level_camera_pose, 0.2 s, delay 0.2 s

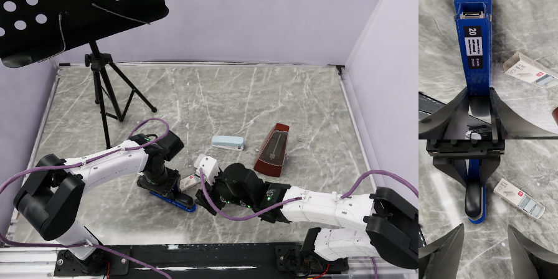R -2 844 349, -78 50 37, 42 -2 91, 55. L -90 901 367, 5 100 2, 42 -4 90, 25. Camera 952, 2 85 53, 100 -2 0
R500711337422550537542498591055 L477725342505600502542496590025

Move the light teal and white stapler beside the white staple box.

R509702343430565530535495593056 L464724334501600500545499589018
